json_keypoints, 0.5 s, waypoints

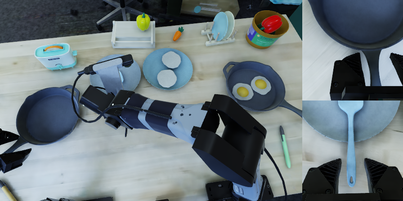R 337 90 29, 53 0 -85, 16 -98 10, 45. L 233 436 39, 43 -50 -76, -73 -68 3, 60. Camera 58 25 655, 41 -5 -91, -13 -99 0
{"right": {"points": [273.5, 90.5, 130.2, 331.9, 122.5, 25.2, 342.4, 58.2, 31.9]}, "left": {"points": [181.9, 495.0, 129.9, 204.1, 408.4, 40.4, 262.7, 462.7, 38.1]}}

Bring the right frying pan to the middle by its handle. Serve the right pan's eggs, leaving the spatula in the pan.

{"right": {"points": [249.9, 24.2, 202.6, 308.7, 64.1, 100.5, 323.3, 0.1, 105.1]}, "left": {"points": [182.3, 442.6, 201.3, 219.5, 362.6, 110.7, 269.6, 424.4, 111.7]}}
